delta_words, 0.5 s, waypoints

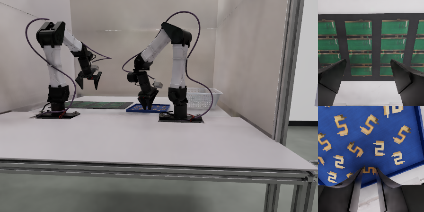R -63 204 1047, 25 91 33, 81 -1 -58, 27. L -462 107 1264, 5 86 51, 99 0 -10, 94. Camera 226, 0 18 98, 100 0 0

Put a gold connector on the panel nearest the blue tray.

R up 25 tipnear 1 close 7 L right 1 near 1 tipaway 0 open 1
